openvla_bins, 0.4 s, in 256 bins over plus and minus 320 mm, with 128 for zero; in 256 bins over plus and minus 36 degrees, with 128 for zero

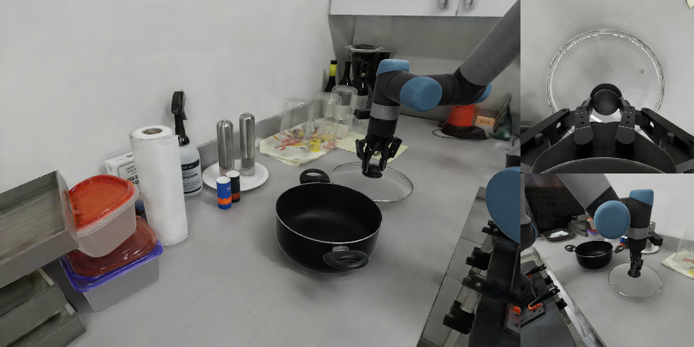R 343 -23 949, -1 88 47, 98 -8 17, 43. Camera 516, 1 -88 -47

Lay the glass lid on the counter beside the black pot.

128 133 129 128 128 128 8
